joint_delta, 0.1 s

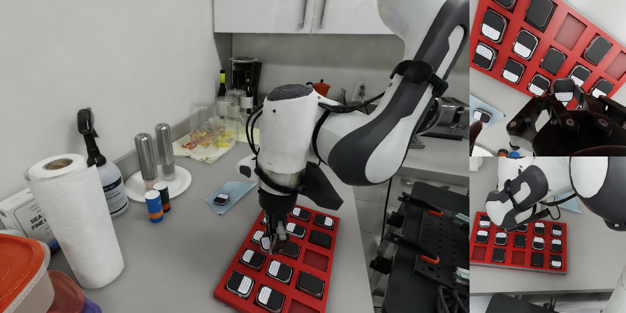R joints 16 26 18 -132 -24 154 11, 413 311 67, 0 -2 -100, -69 72 -1, 41. Camera 248 645 483, 56 -67 -48, -76 -65 2

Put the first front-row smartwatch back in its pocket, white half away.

R549466495448522529635460
